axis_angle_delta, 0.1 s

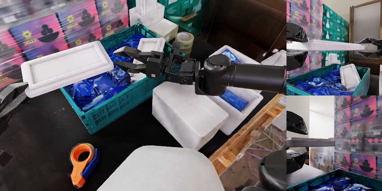R 563 -238 365, 80 60 0, 0 0 -100, 39. L 622 57 362, 42 -91 0, 0 0 -100, 19. Camera 105 -3 804, 48 -37 -79, -61 -79 0

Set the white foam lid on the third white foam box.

right position: 0.5 0.5 -0.2; rotation: -0.44 0.35 -0.82 0.1; gripper: 4.0
left position: -0.1 -0.1 0.1; rotation: -0.52 -0.03 -0.85 0.2; gripper: 1.1
